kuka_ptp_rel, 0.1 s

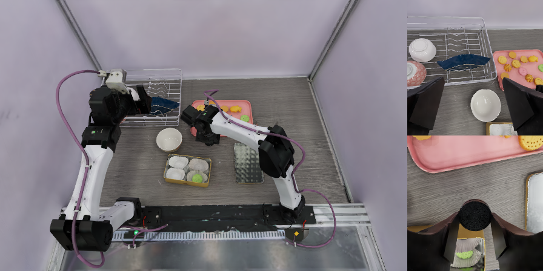R joints 52 120 104 -64 26 60, 302 4 95, 44 -13 -89, -19 -98 5, 45. L joints -3 62 66 -21 8 -6, 355 264 322, 94 -18 -29, -14 -98 14, 90. Camera -169 15 944, 50 1 -86, -1 -100 -2

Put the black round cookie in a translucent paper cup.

R: PTP_REL {A1 1.49, A2 0.20, A3 -0.17, A4 -0.34, A5 0.24, A6 1.55}
R: GRIP(33.0)
